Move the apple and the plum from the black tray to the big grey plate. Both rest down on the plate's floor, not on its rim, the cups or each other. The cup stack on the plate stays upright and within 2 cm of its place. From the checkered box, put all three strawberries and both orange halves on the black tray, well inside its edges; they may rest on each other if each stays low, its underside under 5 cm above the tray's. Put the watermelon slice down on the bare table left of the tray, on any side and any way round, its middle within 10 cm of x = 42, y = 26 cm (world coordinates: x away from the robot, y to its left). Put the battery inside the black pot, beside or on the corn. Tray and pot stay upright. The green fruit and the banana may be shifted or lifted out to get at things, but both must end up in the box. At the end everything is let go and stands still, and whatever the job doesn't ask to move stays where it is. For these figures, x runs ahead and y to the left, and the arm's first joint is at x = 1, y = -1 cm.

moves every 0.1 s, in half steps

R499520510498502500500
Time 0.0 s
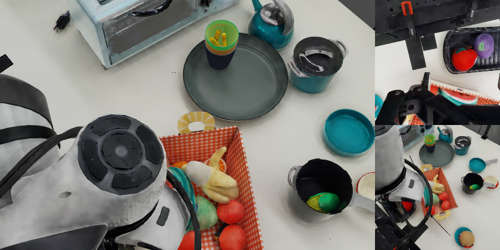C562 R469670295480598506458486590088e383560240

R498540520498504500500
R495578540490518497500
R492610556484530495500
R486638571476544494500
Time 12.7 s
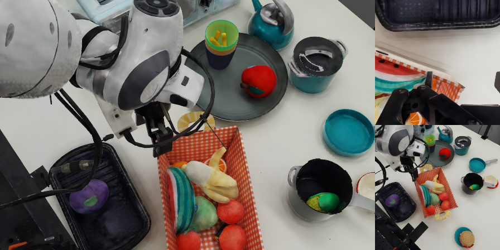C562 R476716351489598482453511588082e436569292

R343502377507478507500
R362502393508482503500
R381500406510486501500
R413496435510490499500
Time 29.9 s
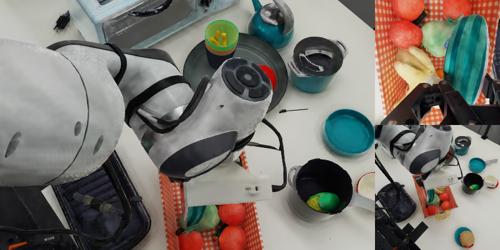C562 R502707327482598496403482487042e440565276

R488476499504500506490
R488484499503498508490
R488484499504498506490
R488484499504498506490
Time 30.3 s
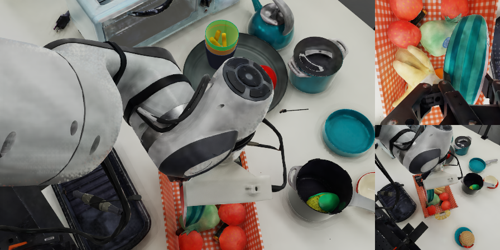C562 R501706327481598496403481487042e440565276

R492484499502498506490
R494486500
R498490502
R502494504
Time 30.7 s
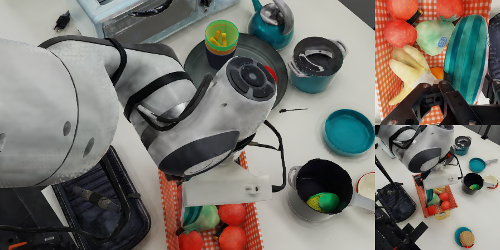C562 R500704327479598497403479486042e439564275

R502500502
hold
hold
hold
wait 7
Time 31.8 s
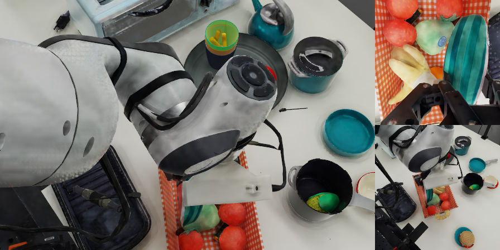C562 R500704327479598497403478486042e439564275

hold
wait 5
R495480508
R491462515
R455462540500504502490
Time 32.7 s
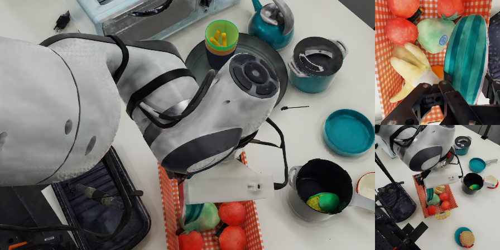C562 R500703328478598497403478486042e439565276

R417466564500506504490
R377488586500512506490
R352508594497514508490
R338528589495518510490
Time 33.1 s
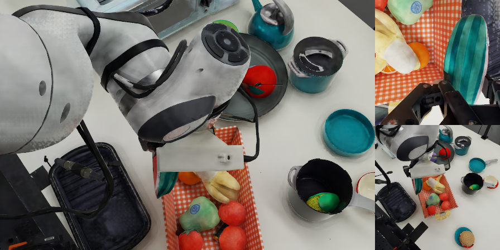C562 R485702341473596498404473489042e436564278

R341542584495518508490
R351554582498520506490
R357562583498520506490
R359570585499522508490
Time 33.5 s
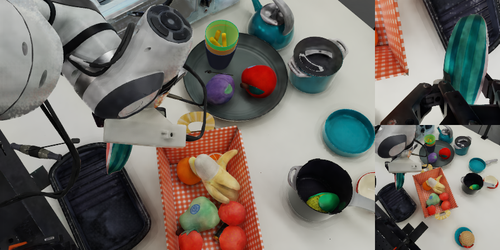C562 R465707353468595498405468495042e434565283

R361572587499522508490
R362576589499522508490
R362578589499522508490
R375576582500518506490
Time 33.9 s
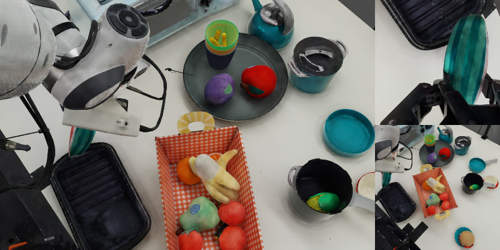C562 R441718367463593500407463503041e438570293

R389574577500516506490
R427568558500512502490
R456562543500510500490
R482550527500508500490
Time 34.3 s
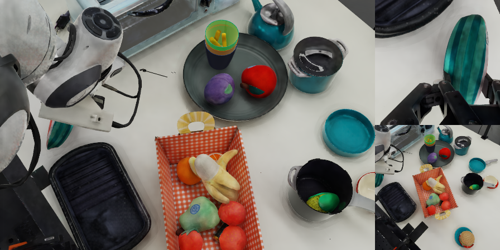C562 R429728375460592501409460506041e441577301

R499542514500508498490
R505528508500506496490
R507518507500504494490
R504510504500504494517
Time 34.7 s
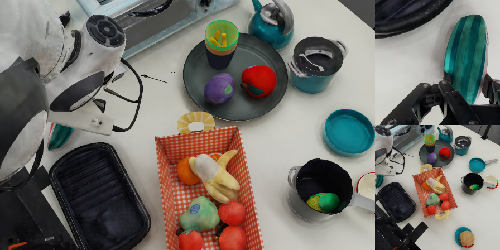C562 R429732376459591502409459508041e443580303

R504506504500502494517
R502504502498502494517
R502504502498502494511
R502504502
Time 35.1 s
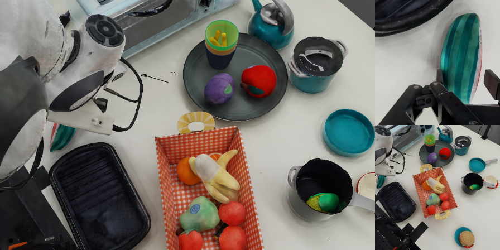C562 R429732376459591502409459508059e443580303

hold
hold
hold
hold
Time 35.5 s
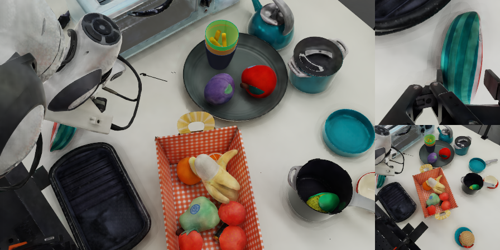C562 R429732377461592502408461509059e443580304

hold
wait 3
R506478498
R516458497
R535420493
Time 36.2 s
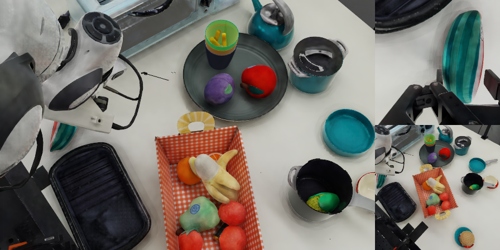C562 R431731377462592502408462509059e442579303

R549386486
R573368462498496504500
R591362443496494506500
R605384414496490506491
